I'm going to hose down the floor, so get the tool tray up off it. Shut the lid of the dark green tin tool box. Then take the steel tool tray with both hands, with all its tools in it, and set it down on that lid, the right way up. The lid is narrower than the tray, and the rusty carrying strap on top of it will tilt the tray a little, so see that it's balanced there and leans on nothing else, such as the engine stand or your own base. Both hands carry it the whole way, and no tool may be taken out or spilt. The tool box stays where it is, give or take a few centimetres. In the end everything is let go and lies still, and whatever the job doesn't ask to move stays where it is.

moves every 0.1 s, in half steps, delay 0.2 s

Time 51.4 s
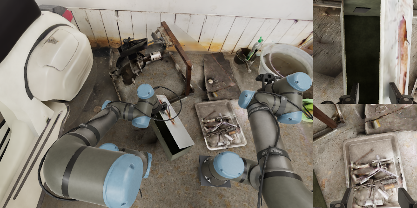C562 R624705364490595530600509503066 L504739358524596512586473543046

R513530494495498503500 L485526494505500493500
R513530494 L487528494503500492500
R513530494496498501500 L487528492503500492500
R513528494 L487528494503500492500
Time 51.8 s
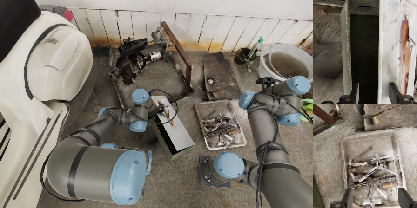C562 R627711363489595528599511504066 L501744357529595515585468542046

R511528493496498501495 L489530494505500493505
R511530493496498501495 L491530495503500492505
R513530494 L493530495503500494505
R513530494498498502500 L492530497503500494500
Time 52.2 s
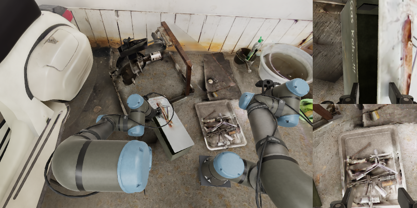C562 R629716362488596526599511505064 L499750356533593517583462542048

R513530494 L492530497505500493500
R513530494496498501500 L492530497503500494500
R513528494 L493530495
R513528494496498501500 L496526497
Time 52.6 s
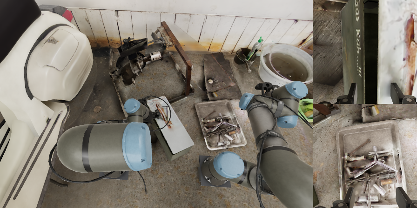C562 R631722361487596524599512506061 L497755355537591519581458541051

R513528494 L498522498
R513530494495498503500 L500514500
R513530494 L500510498
R513530494 L500504500
